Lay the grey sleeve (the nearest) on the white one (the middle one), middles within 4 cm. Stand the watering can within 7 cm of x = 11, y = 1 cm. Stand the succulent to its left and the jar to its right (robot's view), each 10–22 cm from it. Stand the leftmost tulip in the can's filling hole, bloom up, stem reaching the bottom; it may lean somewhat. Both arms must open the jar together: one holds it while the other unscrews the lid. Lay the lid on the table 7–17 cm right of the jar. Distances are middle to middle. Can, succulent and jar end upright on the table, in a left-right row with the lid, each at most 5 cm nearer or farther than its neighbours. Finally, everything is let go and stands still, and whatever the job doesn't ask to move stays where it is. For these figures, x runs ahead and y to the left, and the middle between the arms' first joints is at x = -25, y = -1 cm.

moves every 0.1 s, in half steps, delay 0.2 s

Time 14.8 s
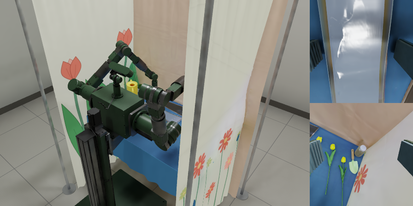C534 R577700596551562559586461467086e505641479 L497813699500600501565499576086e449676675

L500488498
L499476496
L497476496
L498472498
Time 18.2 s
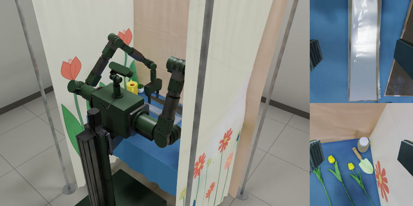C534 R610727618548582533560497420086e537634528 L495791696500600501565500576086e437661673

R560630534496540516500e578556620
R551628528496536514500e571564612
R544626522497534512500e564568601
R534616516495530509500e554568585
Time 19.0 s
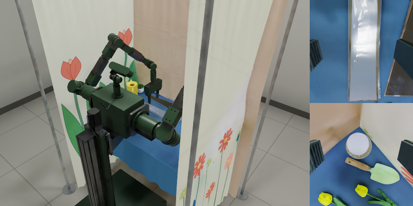C534 R630775629543590506512501401086e563656568 L495791696500600501565500576086e437661673

R500514500e505508509
R500504498
hold
hold
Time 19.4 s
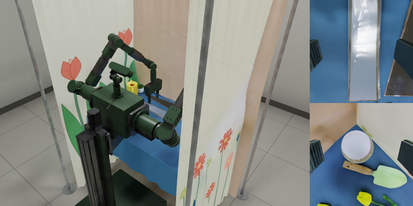C534 R631779629543590504509500400086e566661573 L495791696500600501565500576086e437661673

hold
R504512502500500500480
R507522505500500500480
R507526505500500500493
R508526503e524520501
R510526503e524520499
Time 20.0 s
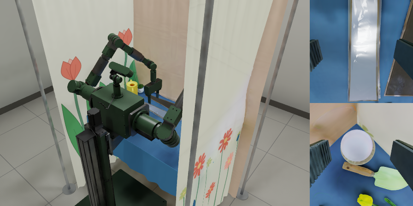C534 R632783630542591504509500400068e568663574 L495791696500600501565500576086e437661673

R509526505
R507528505
R508528503
R506516503
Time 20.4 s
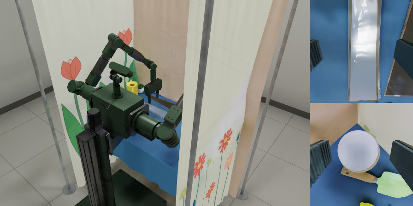C534 R634789631542590504509500400068e571666575 L495791696500600501565500576086e437661673

R502504500500500500463
R500500500500500500463
R500500500500500500479
R500500500500500500486
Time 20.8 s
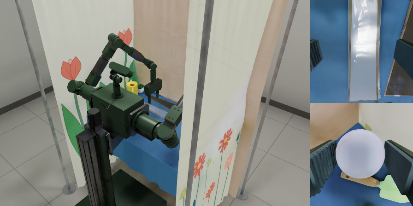C534 R635791631542590504509500400045e572668576 L495791696500600501565500576086e437661673

R500500500500500500486
R500500500500500500486
R498488500
R494478499
R492474499
R492472501
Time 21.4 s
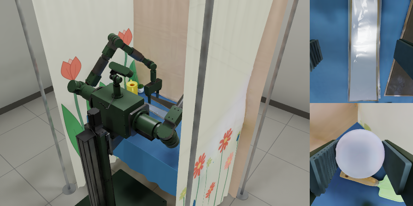C534 R634789630542591503508500400045e571667576 L495791696500600501565500576086e437661673

R494472501
R496478500
R494478499
R492476499
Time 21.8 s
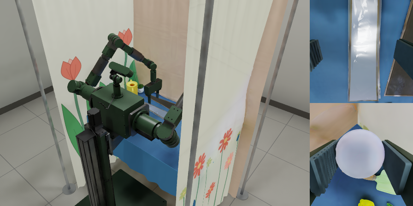C534 R633784630542590503508500400045e569664574 L495791696500600501565500576086e437661673

R494472501
R494472501
R492472499
R494480499e502490484
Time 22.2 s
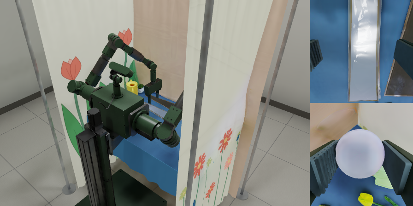C534 R631779630542591503508500400045e568661572 L495791696500600501565500576086e437661673

R498490502e507498489
hold
hold
hold
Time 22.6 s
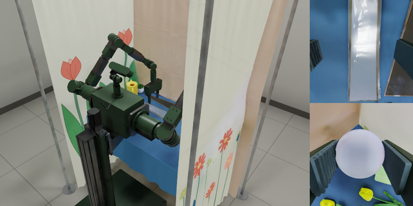C534 R630776630542591503509500400045e567659570 L495791696500600501565500576086e437661673

hold
R476498513502494500490e492494499
R409492551504478500490e468480502
R322488587506456501490e435464508
R246486598508438499490e402452508
R195490573506426497490e382448506
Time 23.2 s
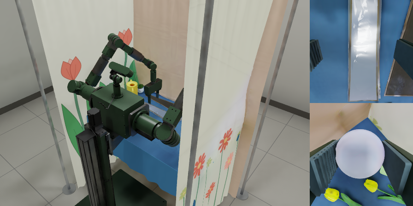C534 R611774641540590513525503403045e559655570 L495791696500600501565500576086e437661673

R176502532502418496490e371452502
R190518480497418496490e369462498
R237530441495426495490e380472495
R307534430492442497490e404484494
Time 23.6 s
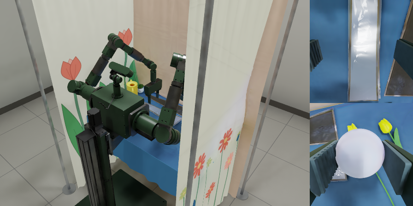C534 R542776649526590536575504434045e536647571 L495791696500600501565500576086e437661673

R394526445492464497490e442494497
R464510479498486498490e478498499
R494502497
hold
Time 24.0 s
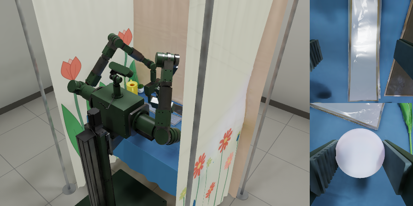C534 R516781637518591538591500458045e521644570 L495791696500600501565500576086e437661673

hold
hold
R500510500
R500520500
R500522500
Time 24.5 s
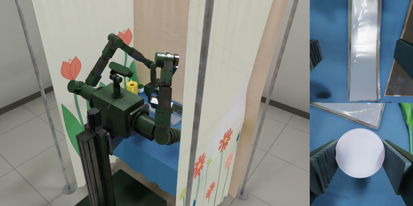C534 R516782637517591539591501458045e520644571 L495791696500600501565500576086e437661673

R500520500e506512519
R500518498e514512520
R500516500
R498516500
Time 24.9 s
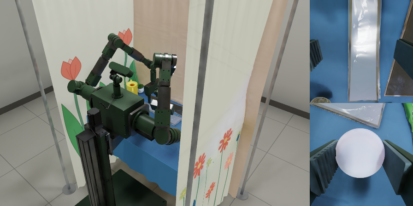C534 R516786637518591538591500458045e518646574 L495791696500600501565500576086e437661673

R498514500
R500512498e524512515
R500510500e538512515
R498510500
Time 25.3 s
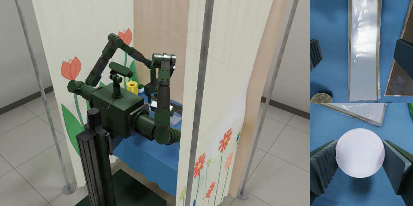C534 R516789637518590539591500458045e518647577 L495791696500600501565500576086e437661673

R500508498
R500506500e529510510
R500506500e541512511
R498504500500500500530
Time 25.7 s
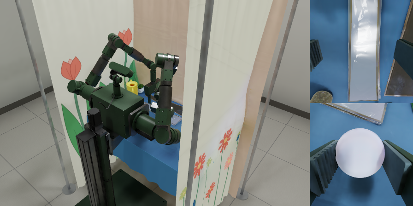C534 R516790637518590539591500458045e523649579 L495791696500600501565500576086e437661673

R498500500500500500530
R500500500500500500517
hold
hold
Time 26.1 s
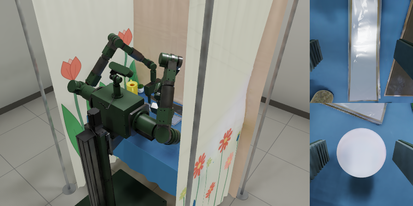C534 R516791637518591539591500458074e529651580 L495791696500600501565500576086e437661673

hold
R500498500489506507500
R498494498478512513500
R498492498476516517500
R500494498476516517500e599546510
R500492498476514515500e583546510
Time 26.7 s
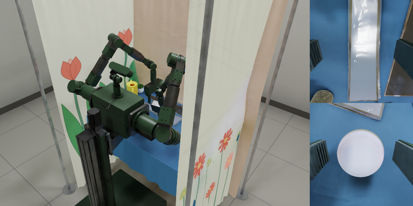C534 R516790637514596526588500453074e541655581 L495791696500600501565500576086e437661673

R498494498476514515500
R498494498476514515500
R496494498474514515500
R498496498485508510500
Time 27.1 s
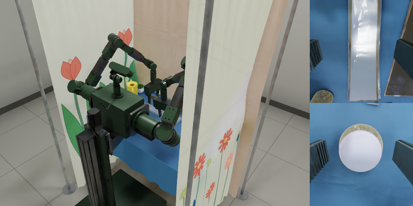C534 R516788637504600507583500444074e556663583 L495791696500600501565500576086e437661673

hold
hold
hold
hold
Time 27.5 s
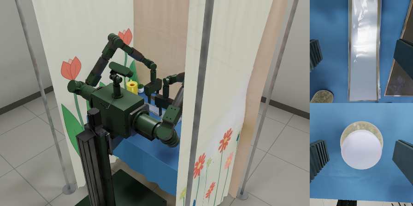C534 R516787637500600500580500440074e560668584 L495791696500600501565500576086e437661673

L500502502e502502500
L501508508504496499500e502502500
L502514516510494497500e502502498
L503518525515492494500e503500494
L505520527517490490500e503500494
L506522529520492486500e503500492
L511522528520492482500e505500491
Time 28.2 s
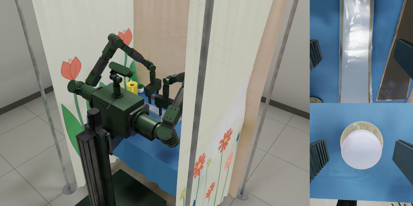C534 R516787637500600500580500440074e560668584 L496794701504599511559489580086e438661673

L517520522521492480500e507502491
L523518513517494476500e507502491
L526516499512496471500e507502491
L530512486506498468500e505502489
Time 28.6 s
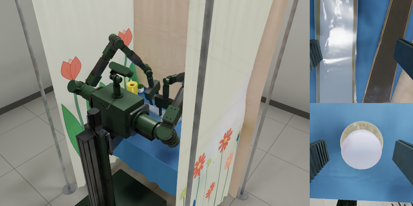C534 R516787637500600500580500440074e560668584 L499799706519595526551468580086e439662671

L532508466500502466500e507502489
L530504449494502465500e507502489
L527502431486504466500e507502489
L523500412480510469500e508502487
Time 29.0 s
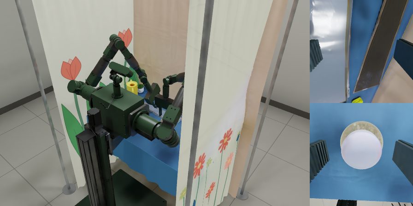C534 R516787637500600500580500440074e560668584 L506801699542587527539456581086e440662669

L514498401473510473500e508502487
L505492392469508474500e507502489
L494488386464510479500e505502489
L486486387462510483500e505502491
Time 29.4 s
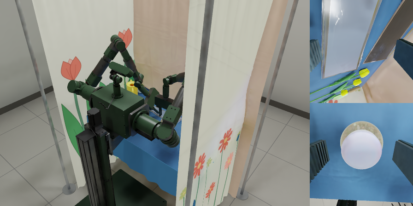C534 R516787637500600500580500440074e560668584 L510800677562578507535464586086e442663666

L479484393463510487500e505502493
L476482402465508492500e505502493
L474480416468508494500e503502492
L476482435474506497500e503502494
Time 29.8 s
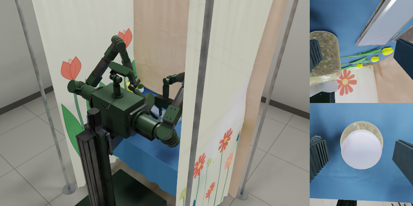C534 R516787637500600500580500440074e560668584 L506796653569570481538487591086e443663664

L482486451480504498500e502500496
L489492472490502499500e502502498
L497498492e500500500
hold
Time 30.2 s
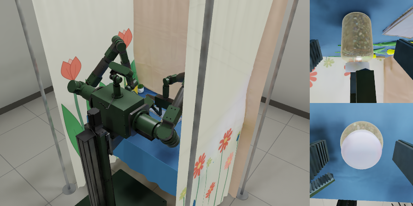C534 R516787637500600500580500440074e560668584 L501793642570564468542500591086e443663663

hold
hold
hold
R500508498500500500490 L508508497
R499514496500500500490 L517516494
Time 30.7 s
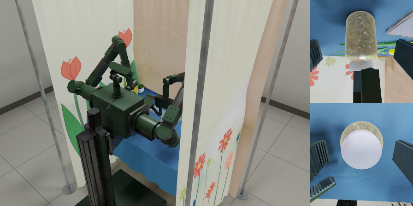C534 R516787637500600500580500440074e560668585 L501793642569564468542500591086e443664664

R499516496 L519518490e503520545
R500516496 L517518490e497520558
R500510498500524500500 L517516490
R500502500500548500500 L517518492
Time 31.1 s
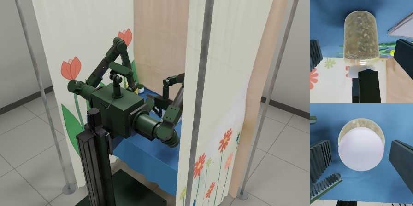C534 R516790636499600500580501440066e559668585 L505796640570565468542499591086e445666667

R500500500500552498500 L517518492e506524529
R500500500500550498500 L517518492e503524541
R500500500500526500500 L511510495
R500500500500524500500 L509508495
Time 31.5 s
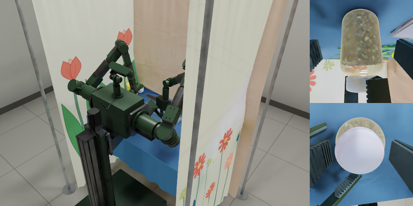C534 R516791636500600500552500415066e556666585 L509800639570565469542499591086e446671672

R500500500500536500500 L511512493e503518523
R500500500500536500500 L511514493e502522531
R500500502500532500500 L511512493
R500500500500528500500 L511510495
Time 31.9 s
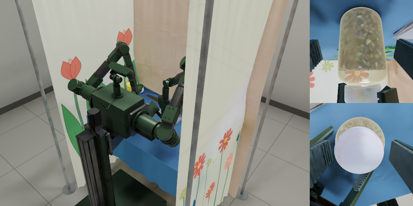C534 R516791636500600500531501405066e553664585 L511802637569565468542499591086e447674676

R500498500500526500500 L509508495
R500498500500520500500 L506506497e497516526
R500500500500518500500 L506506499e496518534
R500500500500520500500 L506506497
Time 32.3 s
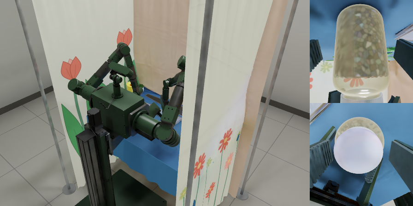C534 R516791636500600500513500401066e550662585 L513804636569565468543499590086e448676678

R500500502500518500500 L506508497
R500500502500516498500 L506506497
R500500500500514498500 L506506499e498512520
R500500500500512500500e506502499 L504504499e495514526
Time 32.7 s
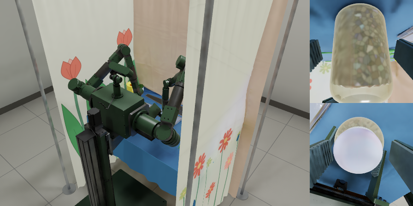C534 R516791636500600500498500400066e549661585 L515805636570564468542499591086e448679681

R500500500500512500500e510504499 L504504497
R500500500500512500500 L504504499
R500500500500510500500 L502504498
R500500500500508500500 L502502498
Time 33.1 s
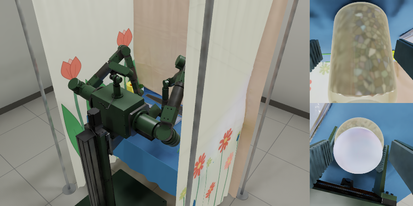C534 R515791636500600500489500401066e548661585 L516806635570564468542499591086e448681684

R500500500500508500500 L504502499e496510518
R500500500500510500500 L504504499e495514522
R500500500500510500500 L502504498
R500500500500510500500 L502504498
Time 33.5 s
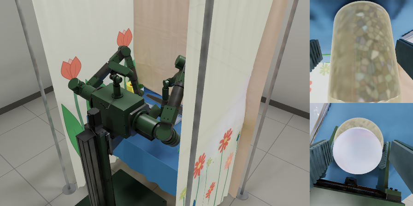C534 R516791636500600500482500402066e547661585 L516807635569565468542499591086e448682685

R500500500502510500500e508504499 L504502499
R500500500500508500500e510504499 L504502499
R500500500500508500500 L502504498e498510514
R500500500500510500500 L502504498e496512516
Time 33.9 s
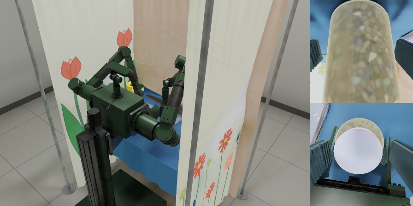C534 R516791636500600500475501403066e547660585 L517807635570564468542499591086e448684686

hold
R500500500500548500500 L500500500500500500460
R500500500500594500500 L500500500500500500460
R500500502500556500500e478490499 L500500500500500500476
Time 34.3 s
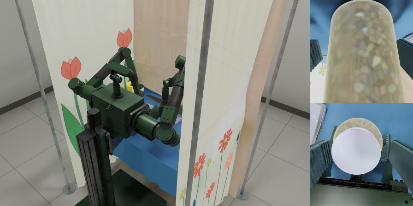C534 R515791636500600500456500410066e546660585 L517808634570565468542499591070e448685687

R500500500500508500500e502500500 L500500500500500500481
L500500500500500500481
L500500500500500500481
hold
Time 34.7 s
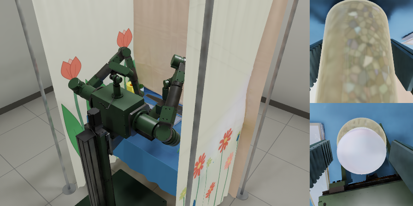C534 R516791636500600500436500423066e542658585 L518808635570565469542499591065e448685687

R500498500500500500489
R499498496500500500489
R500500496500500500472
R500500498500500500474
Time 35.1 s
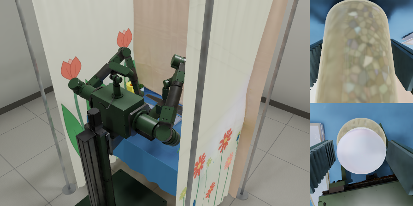C534 R515791636500600500436500423057e542658585 L518808635570565469542499591065e448685688

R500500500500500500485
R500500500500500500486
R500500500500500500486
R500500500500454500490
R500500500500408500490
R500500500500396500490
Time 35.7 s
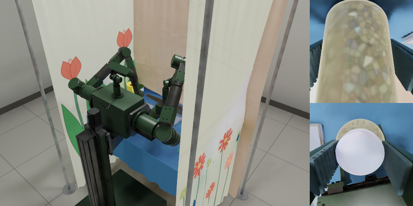C534 R516791635500600500447500415046e545659585 L518808634570564468542499591065e448685688

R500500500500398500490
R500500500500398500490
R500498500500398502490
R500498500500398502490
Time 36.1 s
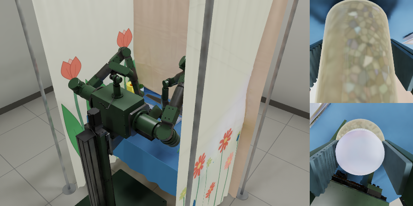C534 R515791635501600500527500404046e555665585 L517808634569565468542499591065e448685688

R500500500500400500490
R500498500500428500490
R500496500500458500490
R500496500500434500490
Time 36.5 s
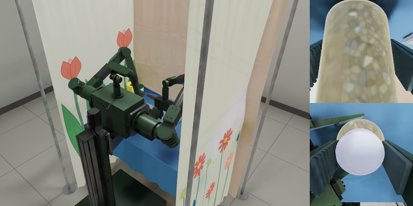C534 R515790635500600500583500444046e564672586 L517808634569565468542500591065e448685688

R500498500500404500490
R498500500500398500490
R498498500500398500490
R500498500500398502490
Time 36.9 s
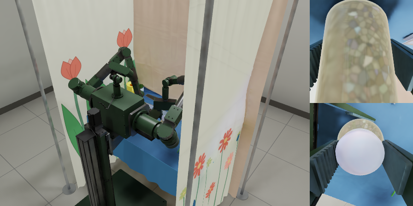C534 R515789635501600500600499506046e569677586 L517808634569565468542500591065e448685688

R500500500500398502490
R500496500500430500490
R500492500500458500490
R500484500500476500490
